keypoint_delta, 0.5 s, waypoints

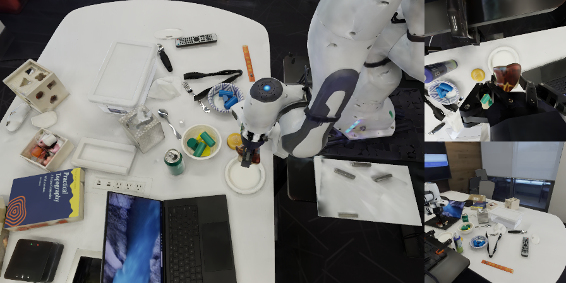R 115 836 375, -1 100 -1, -27 -1 -96, 68. Camera 994, 0 89 45, 100 0 0

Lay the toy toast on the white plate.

R484544490492498462511501542
